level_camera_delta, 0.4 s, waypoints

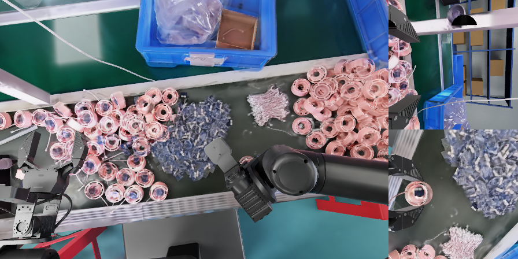R 164 700 -23, 22 97 14, 75 -26 61, 55. L -363 610 87, 0 23 97, 100 -1 0, 108. Camera 764, 0 99 13, 100 0 0

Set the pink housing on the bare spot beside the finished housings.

R365498442500531500488
